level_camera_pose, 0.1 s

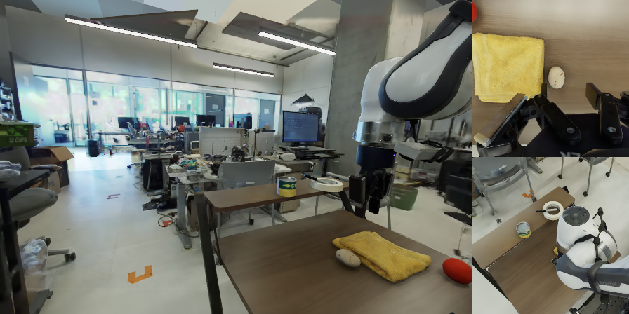R 329 203 447, -1 100 -2, -88 -2 -47, 58. Camera 368, 1 17 99, 100 -3 0
R582551362499600498412498453058

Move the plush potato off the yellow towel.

R579561367500600499412500452058
